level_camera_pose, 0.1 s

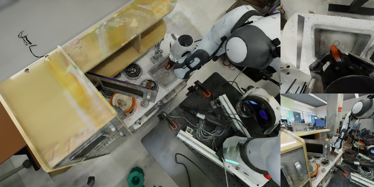R 211 940 527, -1 99 14, -64 10 -76, 31. Camera 973, 0 95 33, 100 0 0
R553735382499599514436510424031

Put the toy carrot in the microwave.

R553733380501599512436510424000
